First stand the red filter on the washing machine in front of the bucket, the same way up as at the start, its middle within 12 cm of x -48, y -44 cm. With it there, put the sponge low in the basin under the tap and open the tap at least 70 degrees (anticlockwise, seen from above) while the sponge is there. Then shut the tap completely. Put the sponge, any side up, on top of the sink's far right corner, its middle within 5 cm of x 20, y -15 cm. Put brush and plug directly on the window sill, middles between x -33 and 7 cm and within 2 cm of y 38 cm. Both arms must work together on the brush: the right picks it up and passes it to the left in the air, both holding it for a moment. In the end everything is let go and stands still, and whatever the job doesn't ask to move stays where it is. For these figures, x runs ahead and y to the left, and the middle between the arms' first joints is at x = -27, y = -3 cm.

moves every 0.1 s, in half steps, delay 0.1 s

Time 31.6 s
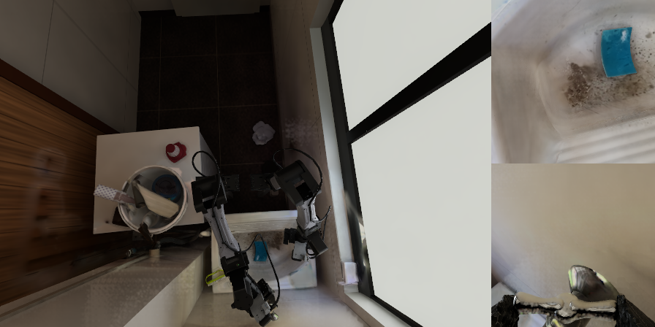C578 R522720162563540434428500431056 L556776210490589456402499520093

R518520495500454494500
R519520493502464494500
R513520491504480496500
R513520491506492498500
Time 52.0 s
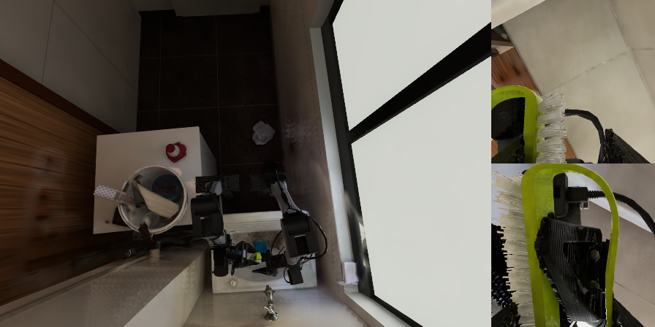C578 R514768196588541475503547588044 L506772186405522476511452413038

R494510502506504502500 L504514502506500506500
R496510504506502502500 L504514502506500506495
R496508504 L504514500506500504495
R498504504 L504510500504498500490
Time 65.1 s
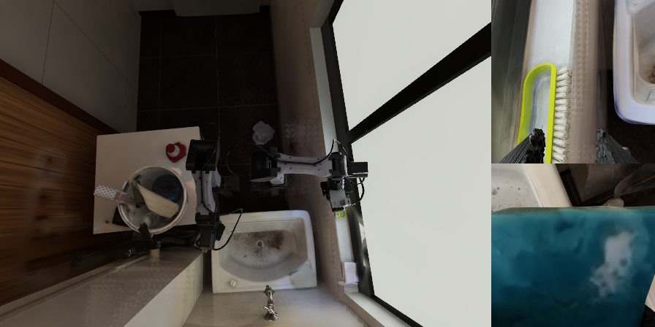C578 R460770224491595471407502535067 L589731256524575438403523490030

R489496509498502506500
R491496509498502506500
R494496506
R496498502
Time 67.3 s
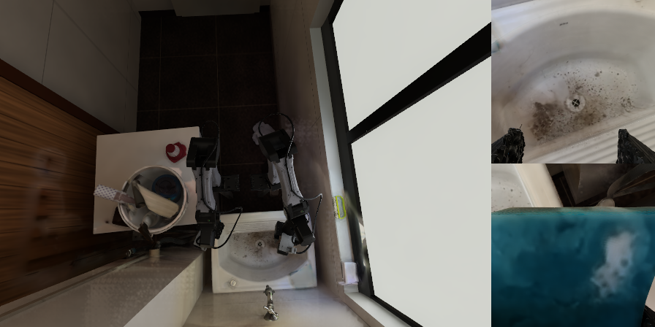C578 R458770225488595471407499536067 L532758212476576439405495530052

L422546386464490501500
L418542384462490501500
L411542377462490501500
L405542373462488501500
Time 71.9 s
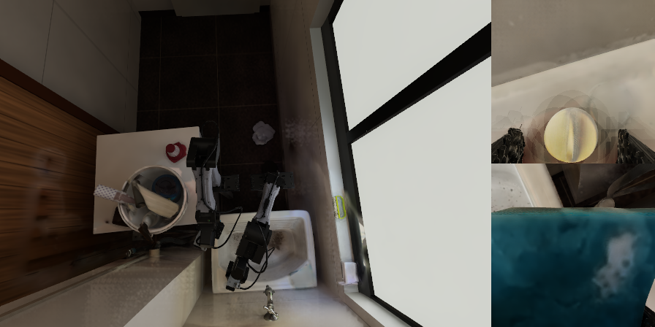C578 R458770225488595471407499536066 L484803161476560424405501531052

L498512496502500500495
L498512496502500500495
L496512496504500498490
L498512498504500498490
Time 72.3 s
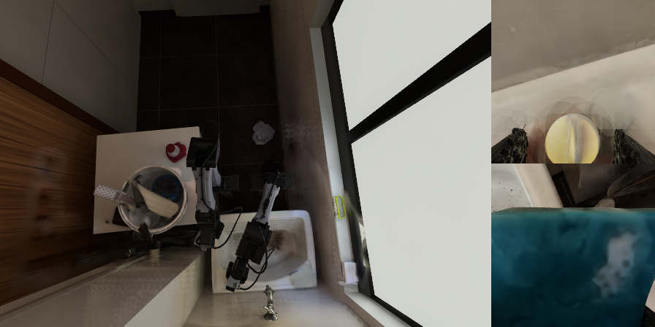C578 R458770225488595471407499536066 L484803160476559423405501531046

L500512502506500498490
L500512506506500498490
L501506510506500498490
L501496512506502498490
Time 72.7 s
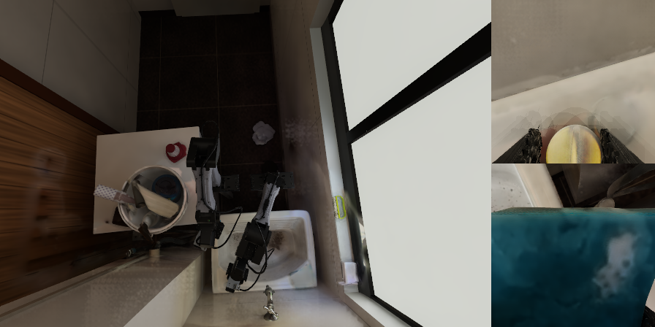C578 R458770225488595471407499536066 L484803159477559422405501530032

L503484516506502500490
L503472520506502500490
L510456531506502500490
L513440535504502500495
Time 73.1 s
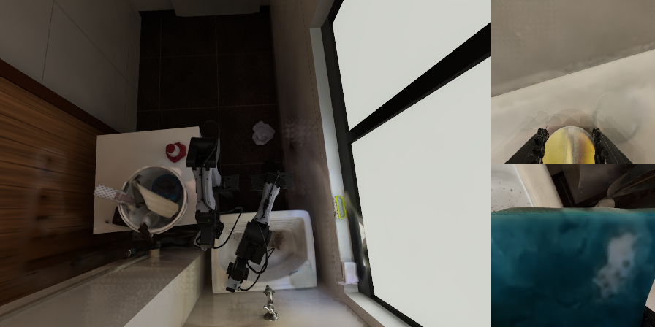C578 R458770225488595471407499536066 L484803160478560423404502529025

L519420538500502502495
L522396530492502505495
L519388517487502507505
L515392509483502507500
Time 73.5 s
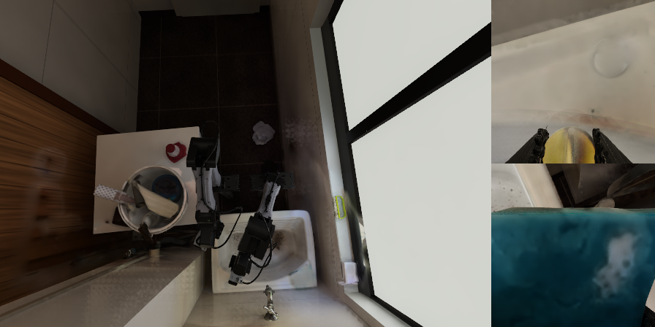C578 R458770225488595471407499536066 L488799170478566429405502530025

L512416497485502507500
L511438491488500505500
L509450487488500505500
L507450484488500503500
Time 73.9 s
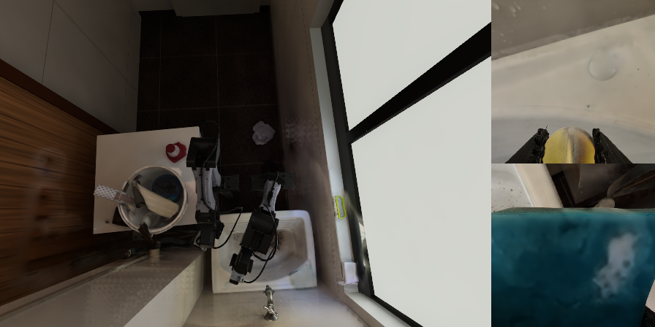C578 R458770225488595471407499536066 L489793173477565428405501531025

L505448484486500505500
L505448482486500505500
L503450482486500505500
L499460482488502503500
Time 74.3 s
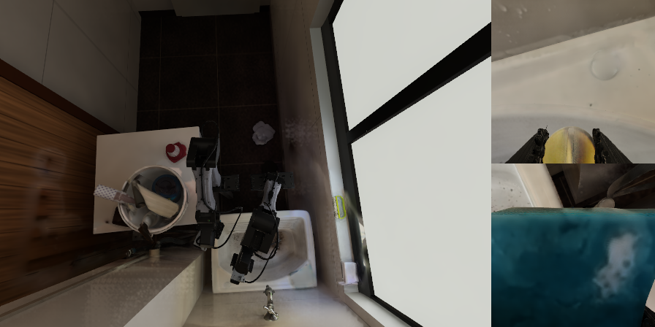C578 R458770225488595471407499536066 L490790172477564427405500530025

L497474488490502501500
L496488494494502500500
L498494496
L498496498
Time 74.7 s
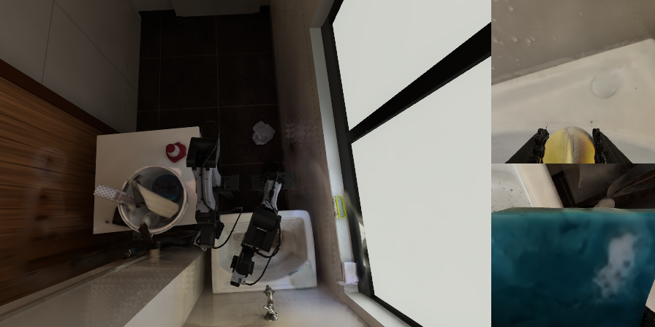C578 R458770225488595471407499536066 L490788171476562425405500531025

hold
hold
hold
hold
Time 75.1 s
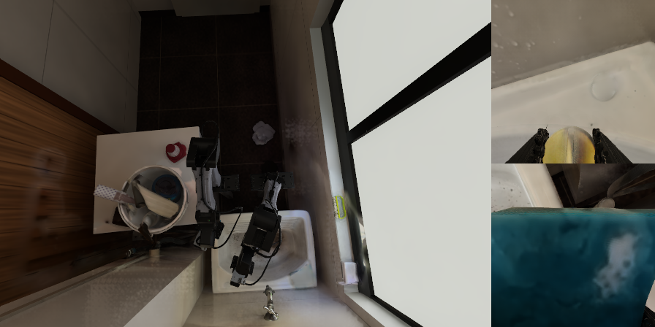C578 R458770225488595471407499536066 L489787171476561424405501531025

L515490519
L529480538
L555458566
L572442580
L585430593
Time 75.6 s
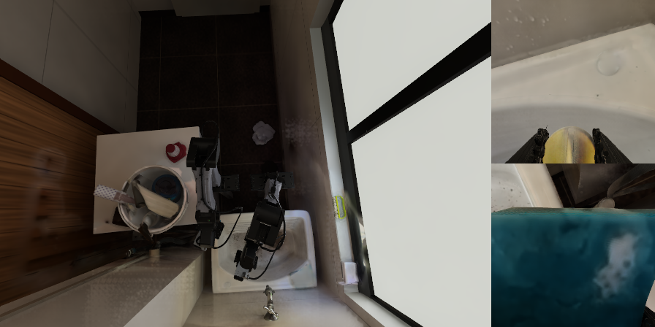C578 R458770225488595471407499536066 L496784179477562425405501530025

L587428599496500502500
R509504485498510498500 L591432595498492502500
R518506469496518494500 L595442595504486500500
R534510440493534489500 L608454588512470501500
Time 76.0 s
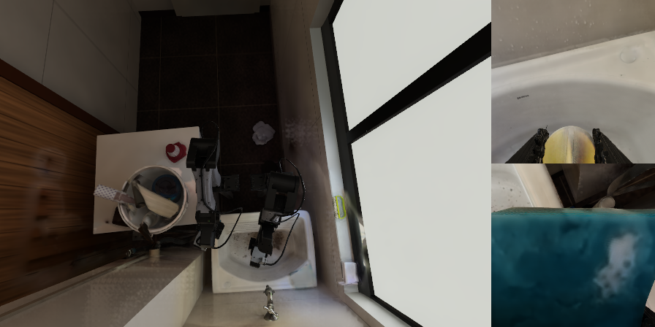C578 R459771225488595472408500538066 L512767194480555419403501525025

R547504409487548487500 L616466585518458501500
R557498374479564484500 L621480573524444502500
R561498356475576482500 L625496567532432504500
R555506348473586482500 L632506560535422509500
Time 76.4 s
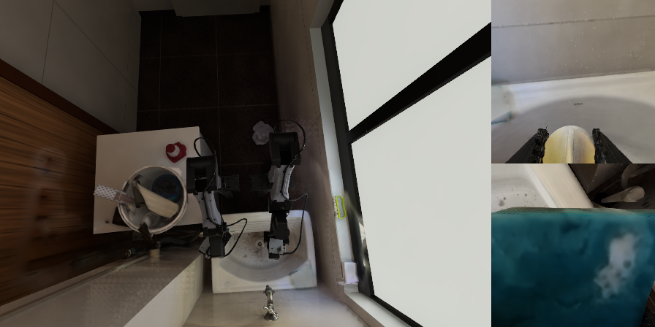C578 R468776215490597476417505555066 L531751202498548412400502504025

R549514347475590480500 L639492548529414510500
R533526346477590480500 L641470540522410508500
R519536345477588480500 L642460538516408507500
R506540358481580485500 L643454541514406507500
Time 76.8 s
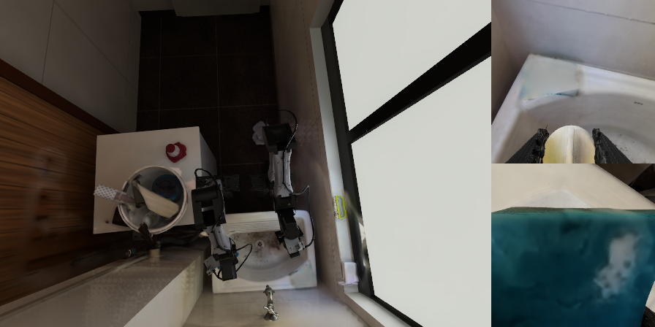C578 R476782192490596473447518583066 L550746207529555422406500466025

R495540371483572487500 L645452543514404505500
R490536395487556491500 L653464545514410505500
R484536413488546493500 L659472548514414505500
R480538438494532498500 L653496545512436505500
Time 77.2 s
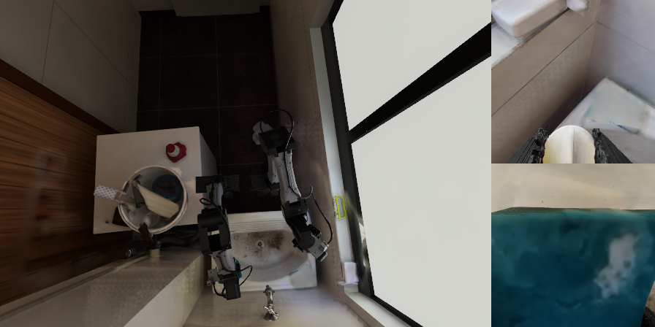C578 R479790173490595470476527593066 L573736210558557441429499430025

R481542453496520502500 L640510536510458505500
R484538467498512504500 L614522526508478503500
R486534471498508506500 L596518503504494502500
R486528475496506506500 L569514485
